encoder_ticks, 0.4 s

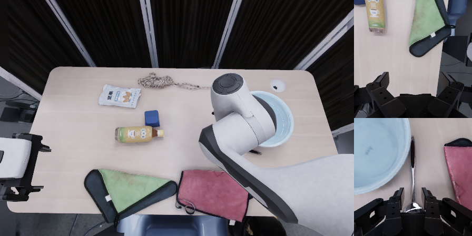R joints 21 19 11 -117 -23 124 89, 536 -175 135, -6 -30 -95, -99 16 1, 30. L joints 1 -41 -1 -153 0 113 44, 330 360 318, 2 1 -100, -99 -15 -2, 85. Camera 320 12 793, 37 4 -93, 12 -99 1
2283,2266,2175,720,1790,3458,3055,30,2056,1576,2040,309,2049,3328,2553,85

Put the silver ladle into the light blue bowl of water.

2305,2328,2152,698,1729,3521,3111,35,2056,1576,2040,309,2049,3328,2553,85
